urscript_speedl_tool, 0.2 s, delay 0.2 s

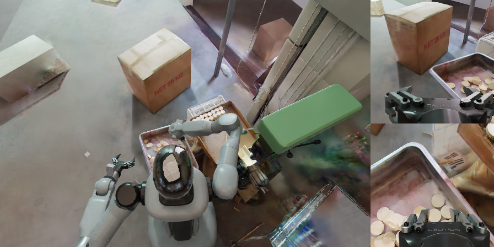R -54 1414 591, 4 99 16, 97 0 -25, 41. L -388 1260 424, 16 58 80, 98 0 -19, 101. Camera 2044, -1 89 46, 100 1 0

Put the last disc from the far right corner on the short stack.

speedl(in_tool([-0.003, -0.006, 0.015, -0.02, 0.01, 0.15]), a=5) # right
rq_move(150) # right
speedl(in_tool([0.000, 0.000, 0.000, 0.00, 0.00, 0.00]), a=5) # left
rq_move(0) # left
